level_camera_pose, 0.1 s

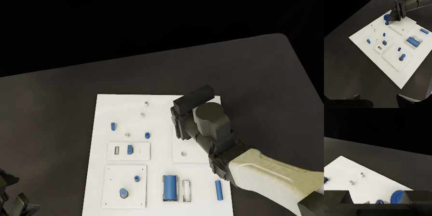R 65 687 326, -44 45 78, 87 0 49, 31. L -264 575 95, 51 69 52, 71 0 -70, 74. Camera 744, 2 89 46, 100 -3 0
R516672332456545578587500549031 L434644274551569552571500430074

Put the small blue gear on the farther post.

R517674332456545577587500550031 L434644274551568552571500430074
